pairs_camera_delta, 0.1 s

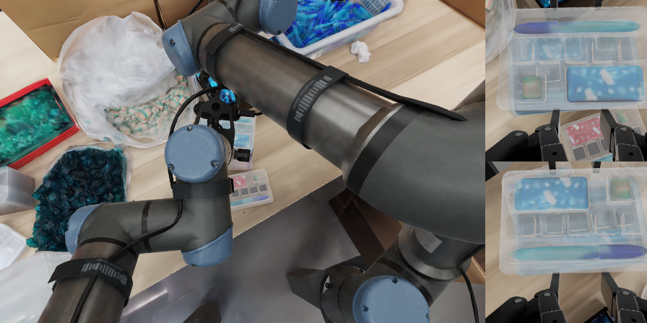R -38 -143 689, -4 69 72, -99 -10 4, 40. L -49 -22 644, 4 -4 100, 99 10 -4, 40. Camera 760, 0 -36 -93

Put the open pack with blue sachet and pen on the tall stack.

R: position x=-11 y=+2 z=+0 rotation rx=-0.1 ry=-1.7 rz=-4.7 grip=-1 | L: position x=-1 y=+2 z=-2 rotation rx=+0.4 ry=-1.8 rz=-4.5 grip=+1
